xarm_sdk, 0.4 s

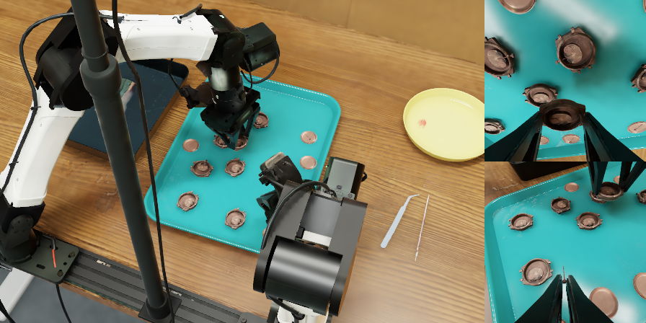R 227 -112 58, 31 76 -57, 91 -41 -5, 2. L 341 -15 61, -6 -17 -98, 97 -26 -1, 37. Camera -343 -303 999, 55 22 -81, 38 -93 0
right.set_servo_cartesian([226.8, -111.7, 58.0, -175.3, -54.9, 61.8])
right.set_gripper_position(21)
left.set_servo_cartesian([340.5, -14.7, 61.1, -179.3, 10.1, 75.0])
left.set_gripper_position(333)

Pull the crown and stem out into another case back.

right.set_servo_cartesian([203.5, -142.1, 41.7, -178.4, -45.7, 59.0])
right.set_gripper_position(0)
left.set_servo_cartesian([363.2, -59.6, 41.8, -178.9, 9.8, 75.9])
left.set_gripper_position(231)
